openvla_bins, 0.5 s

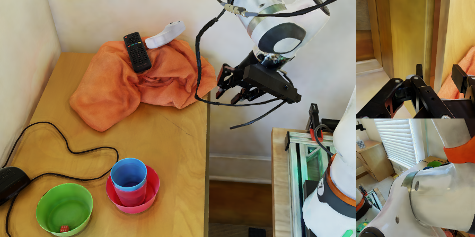R 132 -56 1046, -48 56 68, -87 -38 -31, 46. Camera 774, 0 -68 -74

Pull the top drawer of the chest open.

120 150 152 128 125 131 114
